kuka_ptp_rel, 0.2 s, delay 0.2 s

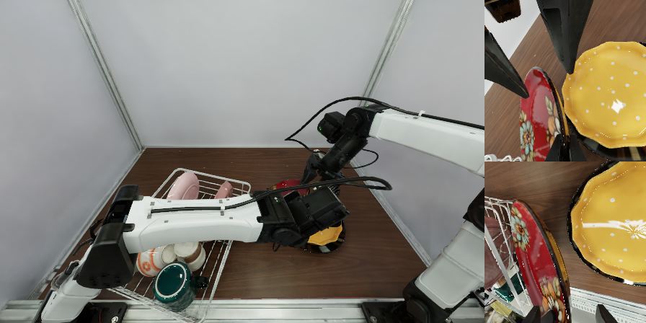R joints 22 100 91 -76 -29 35, 279 -198 180, -11 47 -87, -24 -87 -44, 43. L joints -79 135 124 -38 -41 1, 223 -158 166, 74 -36 -57, -66 -55 -51, 5. Camera -87 6 582, 77 0 -63, 0 -100 0

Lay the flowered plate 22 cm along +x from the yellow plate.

R: PTP_REL {A1 0.40, A2 -0.07, A3 -1.43, A4 1.59, A5 -0.03, A6 0.55}
R: GRIP(44.4)
L: PTP_REL {A1 -0.07, A2 0.03, A3 -0.30, A4 0.33, A5 -0.18, A6 0.30}
L: GRIP(0.0)
